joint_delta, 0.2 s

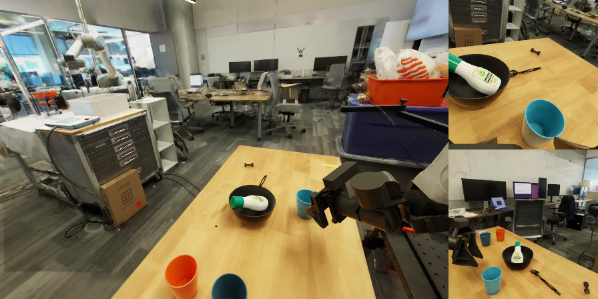R joints 8 112 32 52 44 7, 390 -60 112, 73 -60 -33, -56 -80 21, 74. Camera 445 433 519, 41 -81 -43, -90 -42 -6

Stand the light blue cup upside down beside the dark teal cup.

R494478459548521571499
